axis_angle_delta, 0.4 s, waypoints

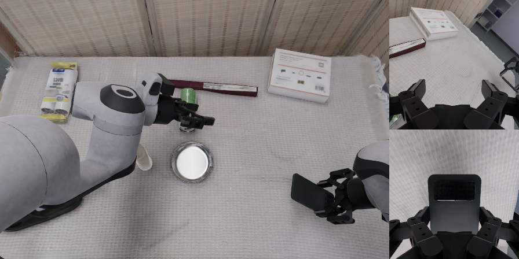R 352 -336 92, 3 45 -89, -95 29 12, 73. L 563 -14 194, 16 -83 -53, -72 -46 51, 85. Camera 226 -1 861, 40 1 -92, 0 -100 -1

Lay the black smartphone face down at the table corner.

right position: -4.1 -5.0 -3.4; rotation: -0.98 0.02 0.22 22.3; gripper: 3.3
left position: 1.9 1.9 -1.2; rotation: 0.69 0.28 0.67 18.1
